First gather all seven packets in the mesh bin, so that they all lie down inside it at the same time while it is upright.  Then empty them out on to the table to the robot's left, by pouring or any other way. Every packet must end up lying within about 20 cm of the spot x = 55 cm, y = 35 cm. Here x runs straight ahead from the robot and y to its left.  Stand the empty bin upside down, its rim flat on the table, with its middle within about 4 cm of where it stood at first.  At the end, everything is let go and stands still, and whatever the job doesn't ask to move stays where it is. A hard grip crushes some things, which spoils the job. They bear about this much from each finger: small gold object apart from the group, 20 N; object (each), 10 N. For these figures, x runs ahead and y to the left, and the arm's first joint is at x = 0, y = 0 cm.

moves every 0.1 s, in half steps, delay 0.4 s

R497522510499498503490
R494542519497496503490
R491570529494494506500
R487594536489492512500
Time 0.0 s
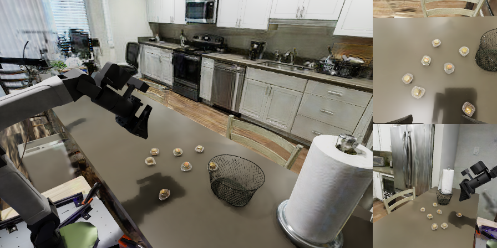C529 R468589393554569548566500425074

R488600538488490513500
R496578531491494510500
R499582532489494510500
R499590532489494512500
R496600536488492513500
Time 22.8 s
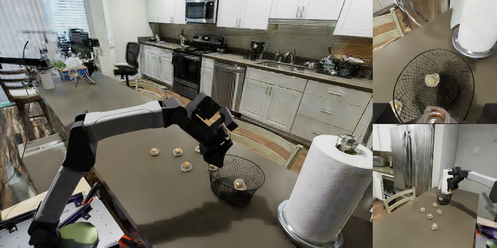C529 R538605376574567512508508401039

R591514506513512472500
R567504504509510478500
R556518503507508485500
R547528502506508492500
R547536502504508494500
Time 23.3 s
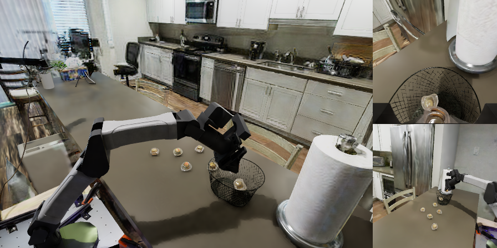C529 R552611375580559509502513401039

R539530501504506494500
R528526501503506497500
R521514499503504497500
R522510501503504497500
R522508501503504497500
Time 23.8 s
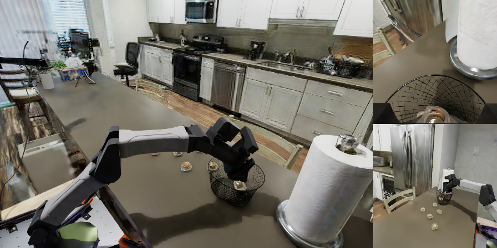C529 R560623376582557508500514401039

R519504500503504497500
R513500502
R513496500
R513494502502504495500
R513500502
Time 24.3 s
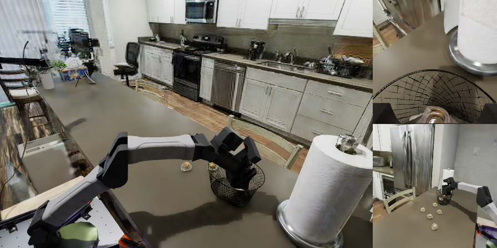C529 R563631376580559507499514401039

R513506502501504497500
R513502500
R511496500
R509486501
R509480501502502495500
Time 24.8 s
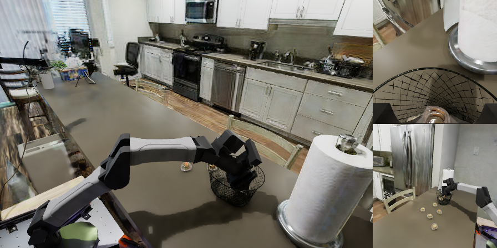C529 R563634376580560507498514401039

R509480501502502495500
R509480501502504495500
R506484500
R502492499
hold
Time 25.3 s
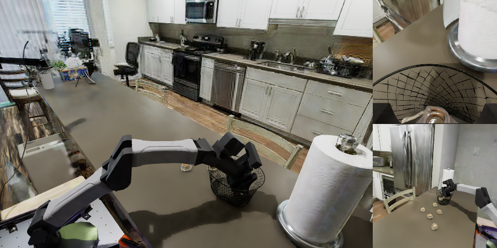C529 R564636376579561506498513401039

R498504501
R498504501
R498504501
R497504499
hold
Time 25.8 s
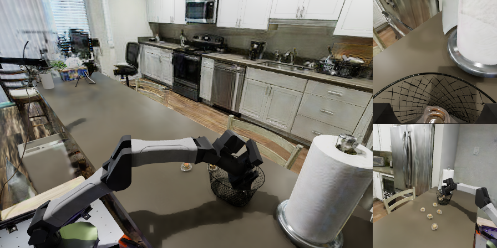C529 R565633376581558506497514401039

hold
hold
R498486501501498497512
R496472501501498496512
R486426503502494489507
